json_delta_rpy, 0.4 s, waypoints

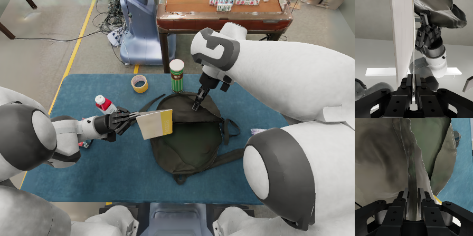R 477 -92 186, -45 35 -82, -75 35 56, 11. L 401 156 245, 19 -96 22, 98 17 -11, 3. Camera 130 -28 851, 40 3 -92, 1 -100 -2

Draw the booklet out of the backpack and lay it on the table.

{"right": {"position": {"x": 0.3, "y": 0.0, "z": 0.2}, "grip": 0.00}, "left": {"position": {"x": 13.3, "y": 62.0, "z": -4.4}, "rotation": {"roll": -0.6, "pitch": 0.0, "yaw": 0.2}, "grip": 0.00}}
